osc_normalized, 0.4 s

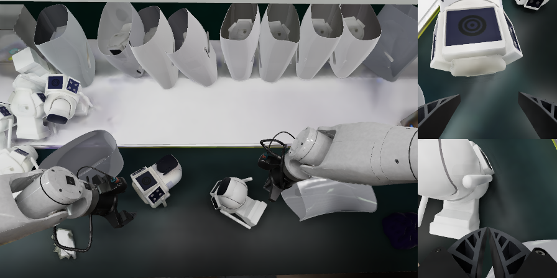R 326 -192 112, -7 24 -97, 88 -44 -17, 3. L 276 222 134, 13 -29 -95, -84 -55 5, 83. Camera 149 -4 856, 41 -1 -91, 0 -100 1

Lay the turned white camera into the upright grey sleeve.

[0.000, 0.000, 0.000, 0.000, 0.000, 0.000, 0.95, -0.054, -0.035, -0.363, -0.523, -0.221, -0.016, -0.87]
